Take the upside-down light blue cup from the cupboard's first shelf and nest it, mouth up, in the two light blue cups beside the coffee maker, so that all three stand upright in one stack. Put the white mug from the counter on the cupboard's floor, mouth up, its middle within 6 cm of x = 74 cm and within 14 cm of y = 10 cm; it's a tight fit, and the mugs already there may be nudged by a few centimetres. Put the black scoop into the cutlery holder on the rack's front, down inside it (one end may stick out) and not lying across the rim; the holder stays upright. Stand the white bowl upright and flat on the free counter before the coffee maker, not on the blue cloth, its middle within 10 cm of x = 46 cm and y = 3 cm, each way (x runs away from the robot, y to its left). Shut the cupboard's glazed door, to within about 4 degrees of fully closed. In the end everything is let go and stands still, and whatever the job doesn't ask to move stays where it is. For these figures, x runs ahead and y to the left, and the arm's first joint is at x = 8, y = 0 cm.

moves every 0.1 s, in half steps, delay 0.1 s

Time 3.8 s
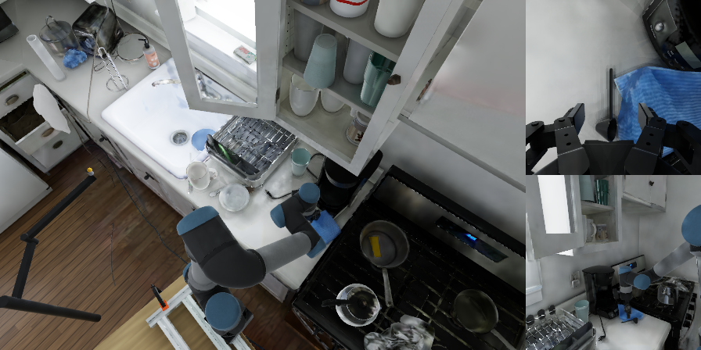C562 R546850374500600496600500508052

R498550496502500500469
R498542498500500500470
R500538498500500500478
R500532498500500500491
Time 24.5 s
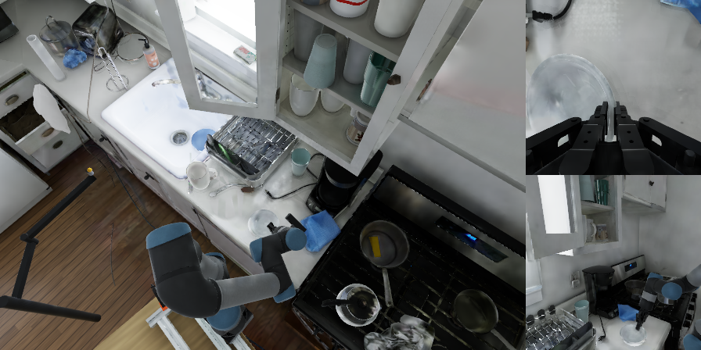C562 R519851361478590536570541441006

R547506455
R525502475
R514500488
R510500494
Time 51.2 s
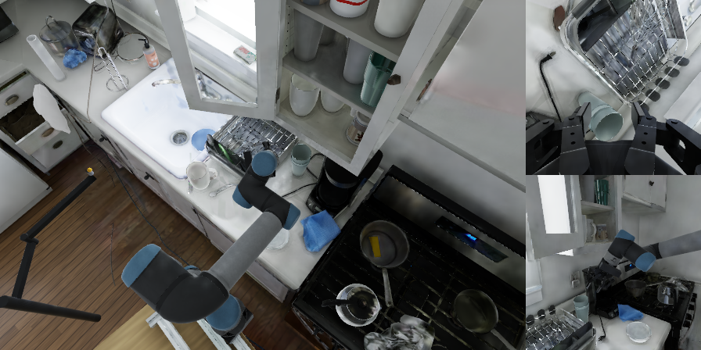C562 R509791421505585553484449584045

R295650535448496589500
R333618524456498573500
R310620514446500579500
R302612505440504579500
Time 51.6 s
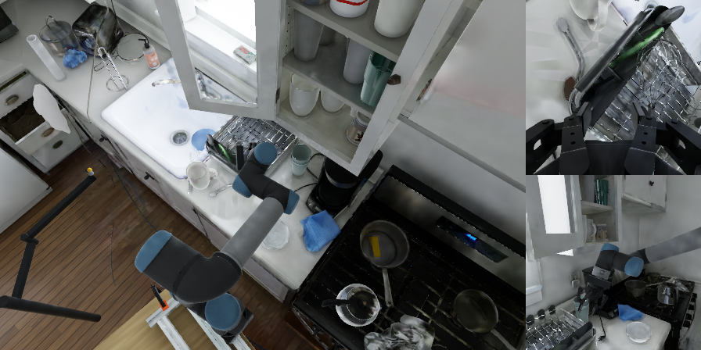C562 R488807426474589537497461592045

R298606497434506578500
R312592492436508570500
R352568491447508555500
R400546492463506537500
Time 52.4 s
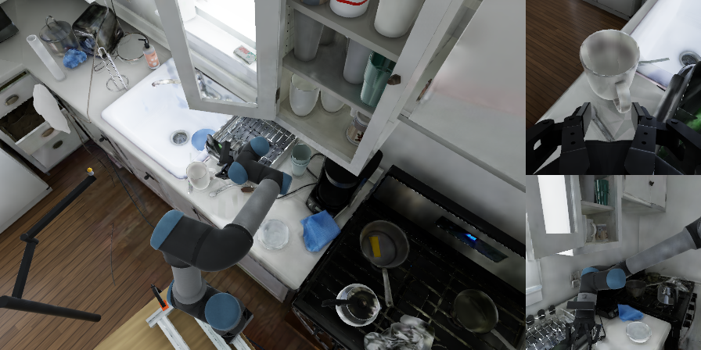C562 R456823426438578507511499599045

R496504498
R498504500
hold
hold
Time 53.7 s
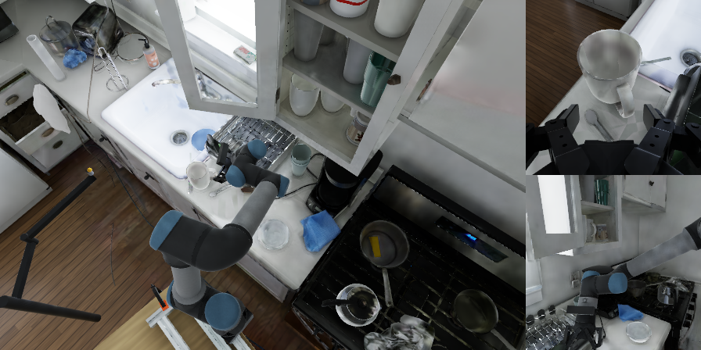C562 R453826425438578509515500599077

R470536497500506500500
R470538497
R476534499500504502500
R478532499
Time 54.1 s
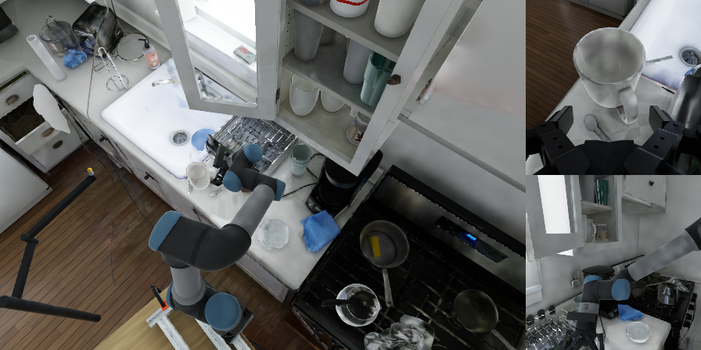C562 R449830425439578511518500598084

R482528498
R484524498
R488522496
R490518496498500500460
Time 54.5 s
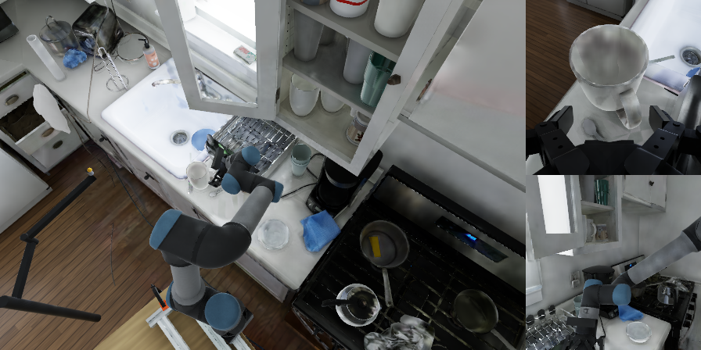C562 R447833425438578512519500598084

R492514496498500500460
R494514494498500500460
R494514494
R496510494498500500460
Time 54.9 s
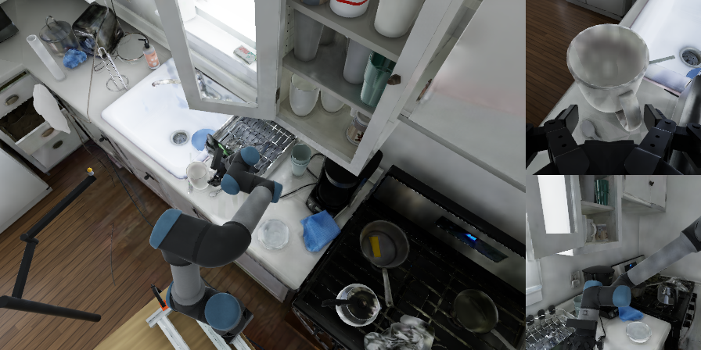C562 R446834426438578513519499598065

R496508494498500500460
R498506494498500500460
R500504496498500500460
R500502498500500500464
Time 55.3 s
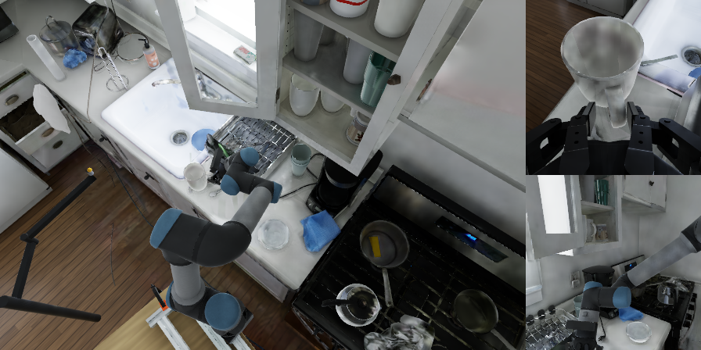C562 R446835425438578512519500598029

R500500500500500500478
R500498500500500500482
R500498500500500500482
R500498500500500500482
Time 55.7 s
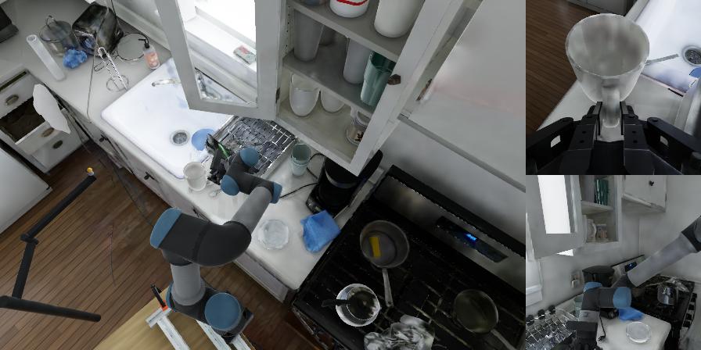C562 R446836425438578512519500598018

hold
R500492500
R500488500
R502446496500504500490
R502404492500506500490
R514380484502520500490
R527366477502532500490
R539368469504544500490
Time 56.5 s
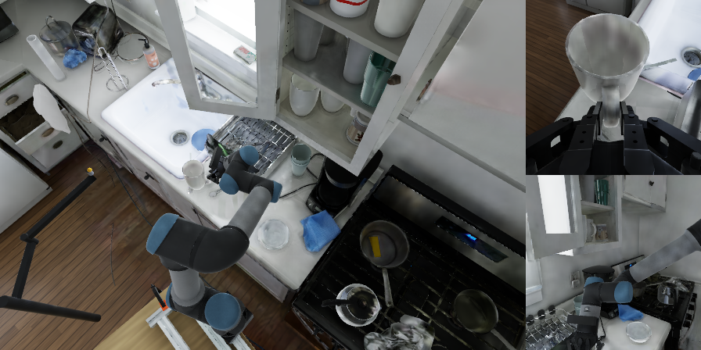C562 R446828423438578513522502598018

R549374463502554500490
R555380459502558500490
R559384457502562500490
R561386455502564500490
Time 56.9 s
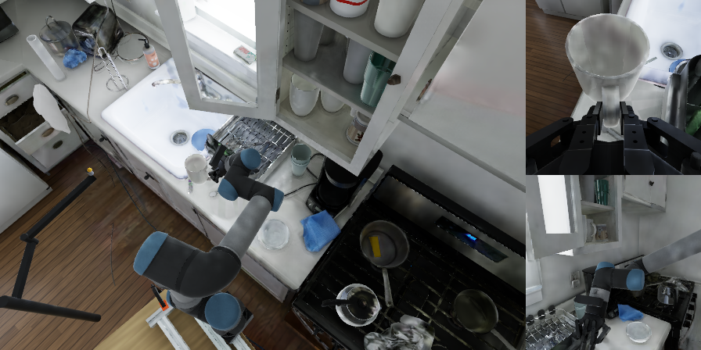C562 R451814419442578525541502591018

R561388455504564498490
R561388455504566498490
R563388453504566498490
R559394455504562500490
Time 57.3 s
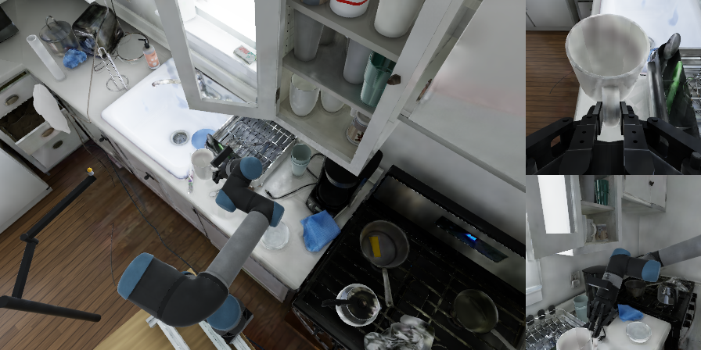C562 R458801413451578539564501577018

R555402459502558500490
R545420467502546500490
R535436473502536500490
R524454483502522498490
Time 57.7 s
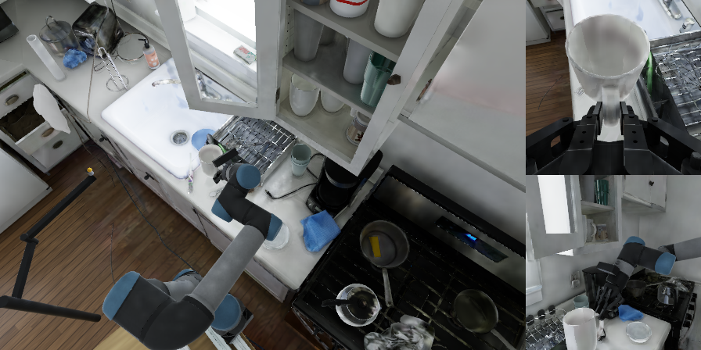C562 R465791408462578549580501560018

R514468490502514498490
R508480496502508498490
R504486498
R504488500
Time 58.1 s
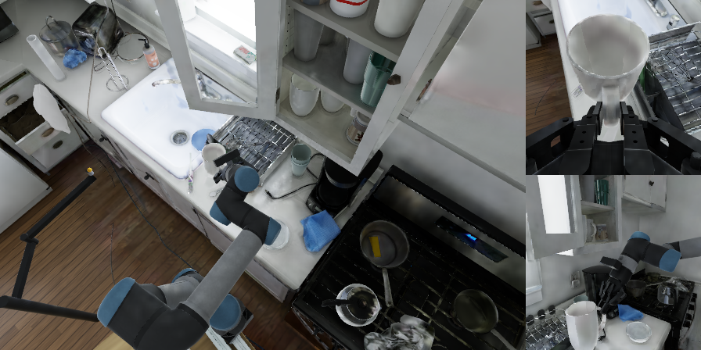C562 R467787407466578552585501553018

R502490500
R502490500
R502492502
R502494502
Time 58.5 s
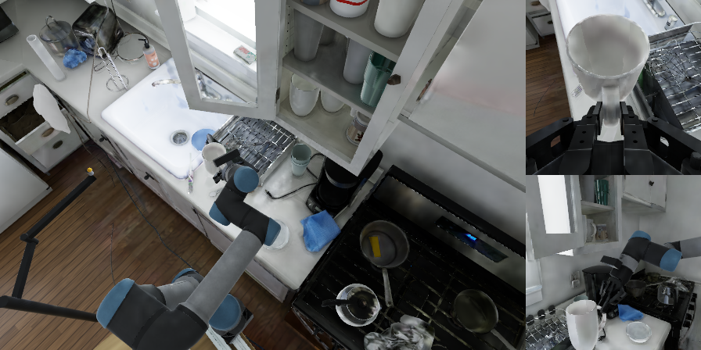C562 R467787407467578553585501553018

R502496502
hold
hold
hold
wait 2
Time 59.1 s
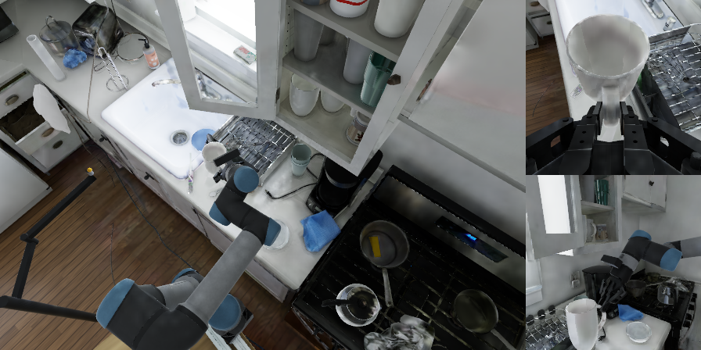C562 R467786407467578553585500553018

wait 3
R514476486500516500490
R529448473500532500490
R543424459500548500490
R555406451500560500490
R559396445500566500490
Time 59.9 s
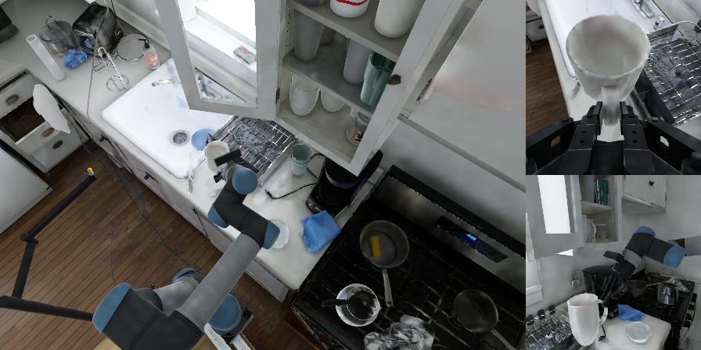C562 R470781404473578556590500544018

R563390443502570500490
R563388441502570500490
R565388440502570500490
R565388438502570500490
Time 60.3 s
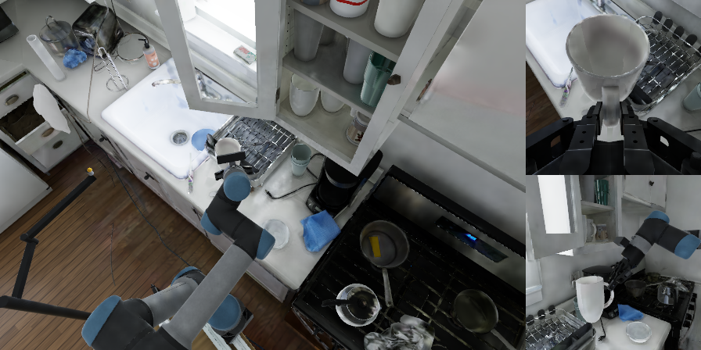C562 R477769398489578562599500517018

R565388438500570500490
R565386438500572500490
R565386438500572500490
R565386438500572498490
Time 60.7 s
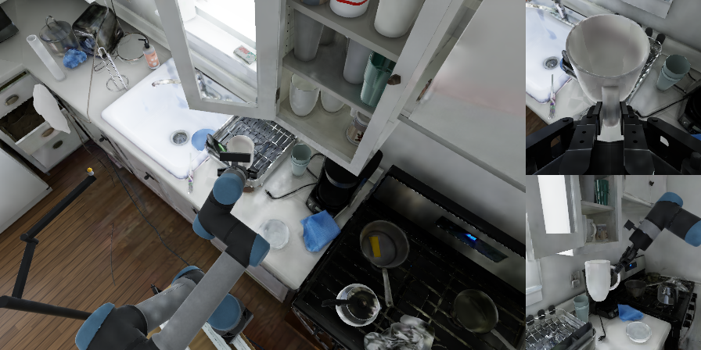C562 R485756391507578562599501488018

R565386438502570498490
R567384444502570498490
R567384448502570498490
R571382456502568500490
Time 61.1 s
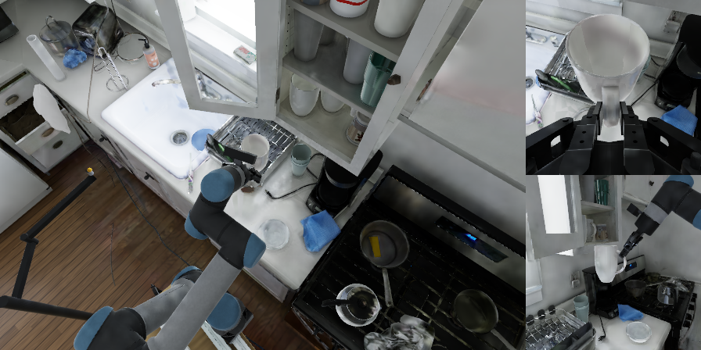C562 R493742384525578557592500460018

R575382464500568500490
R581380476500566500490
R588378486500566500490
R594376498500564498490
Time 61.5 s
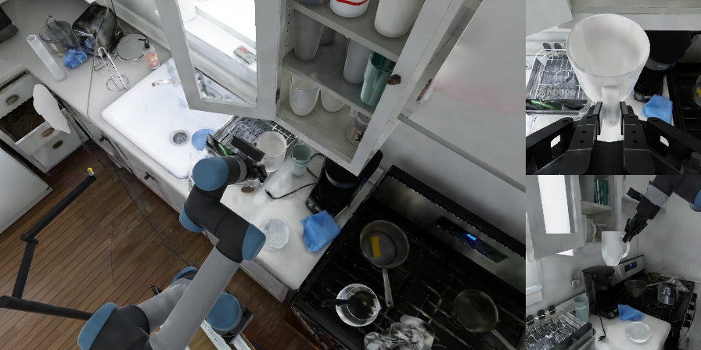C562 R502728380540578548577500436018

R598376510500564498490
R594382516500558498490
R590390520500554498490
R574410516500544498490
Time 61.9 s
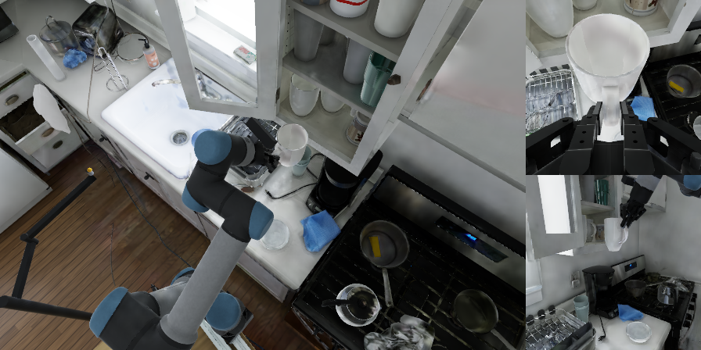C562 R514714380551578536558500418018

R558430513500534500490
R538454509500522500490
R522472505500514500490
R512486502500508500490
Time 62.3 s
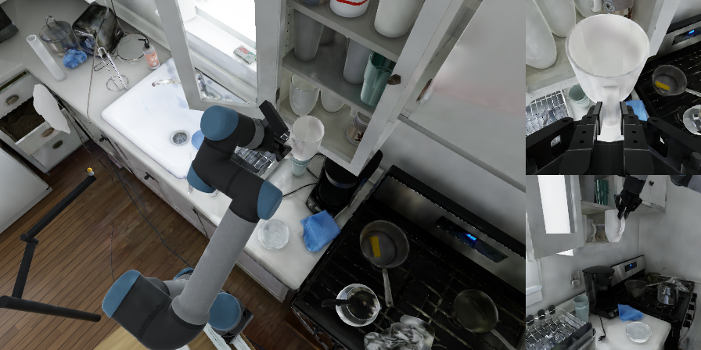C562 R521704382556578528545500410018

R506494500
R504496500
hold
hold
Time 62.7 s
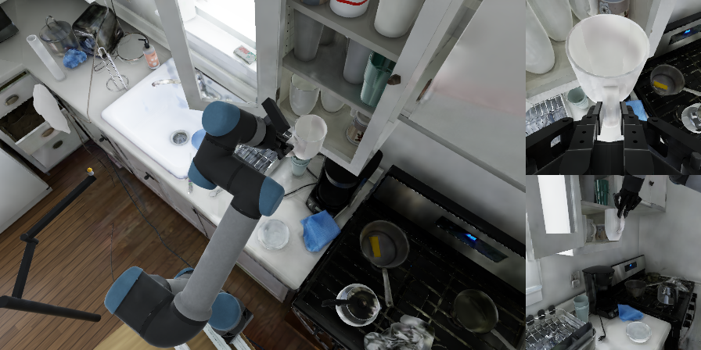C562 R522703383556578527542500409018

hold
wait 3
R506502508
R514502518
R523502525
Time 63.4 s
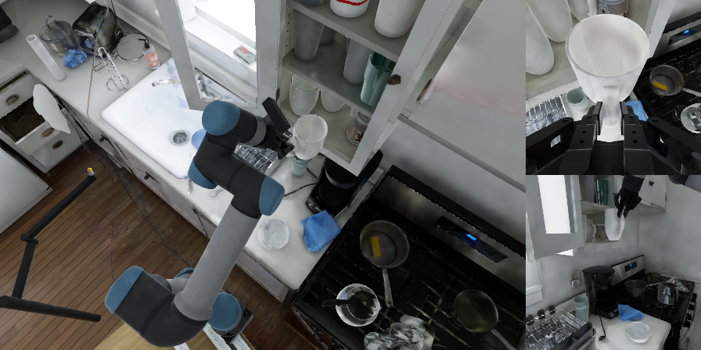C562 R523703383557578526542500409018

R529500531
R533500535
R529500531
R531500533
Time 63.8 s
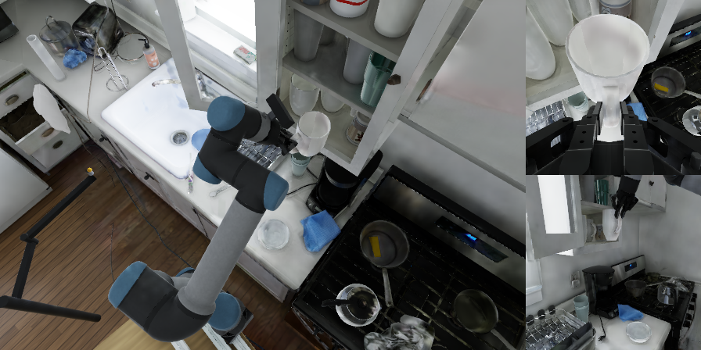C562 R525703386557578526542500409018

R531500533
R533500535
R533500535
R535502537
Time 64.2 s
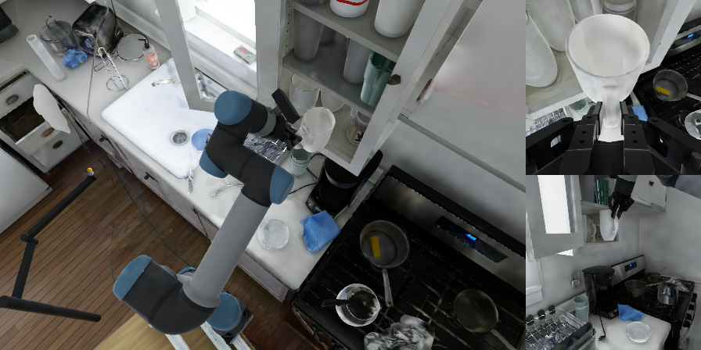C562 R529703390557578526542500409018

R531502531
R531502533
R531500533
R533500535
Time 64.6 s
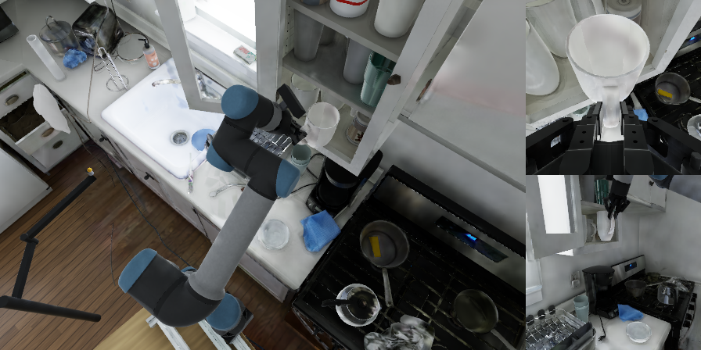C562 R533704394557578526542500409018

R535500535
R535500537
R531500531
R531500533
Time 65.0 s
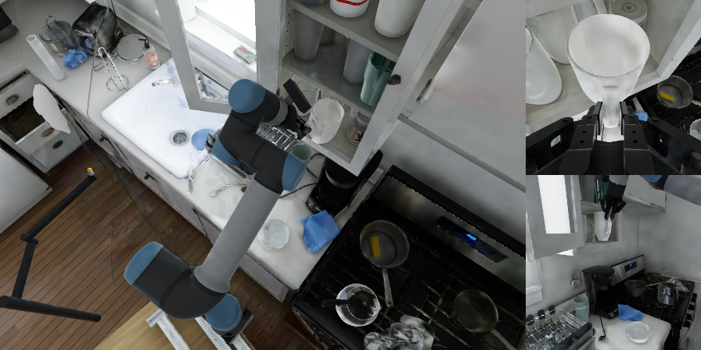C562 R536704398557578526542500409018

R531500533
R533500535
R535500535
R535500537
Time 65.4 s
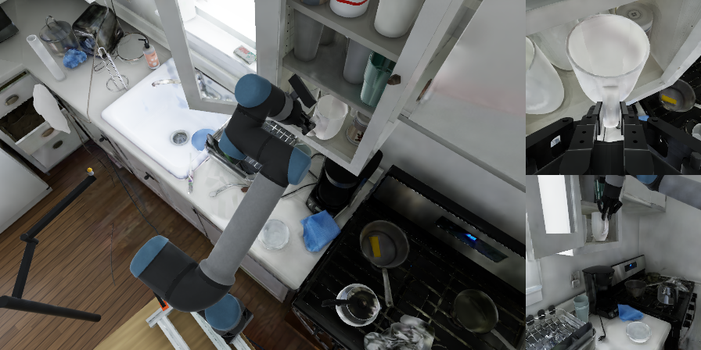C562 R540704402557578526542500409018

R531500531
R529502531
R529504531
R529506531
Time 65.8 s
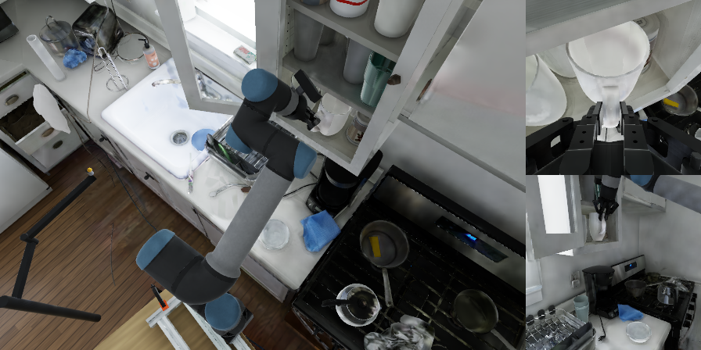C562 R543704406557578526542500409018

R529506531
R523508523
R516510518
R510512510
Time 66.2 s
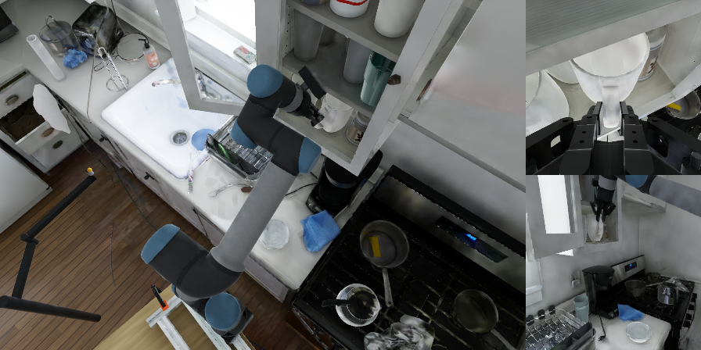C562 R546705410557578526542500409018

R506512506
R504512502500500500522
R502512502500500500522
R502510500500500500522
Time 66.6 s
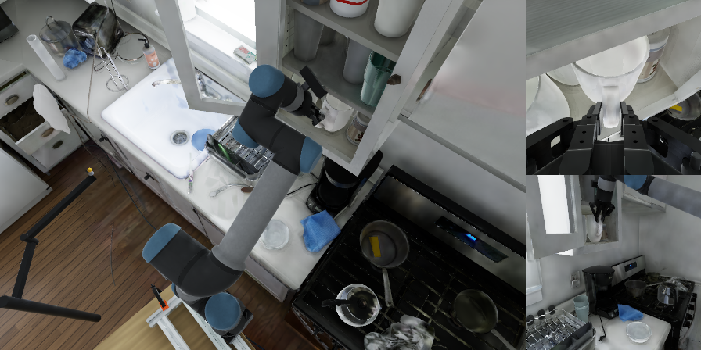C562 R547706411557578526542500409018

R502506500500500500522
R500504498500500500518
R500504498
R500504498
